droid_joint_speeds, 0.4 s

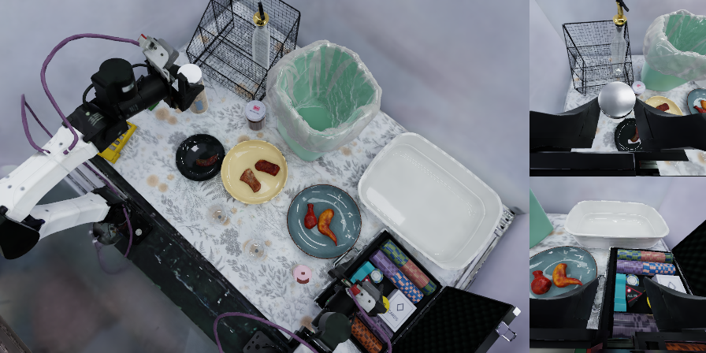R joints 1 81 4 69 5 -5, 327 -319 89, 98 -8 -16, -7 -99 11, 91. L joints 4 66 55 -6 9 1, 384 309 273, 95 -8 -29, -8 -100 2, 57. Camera 188 -95 963, 18 16 -97, 66 -75 0

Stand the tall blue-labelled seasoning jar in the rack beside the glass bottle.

[0.00, 0.00, 0.00, 0.00, 0.00, 0.00, 0.01, 0.08, 0.41, 0.44, -0.04, -0.07, -0.01, 0.60]
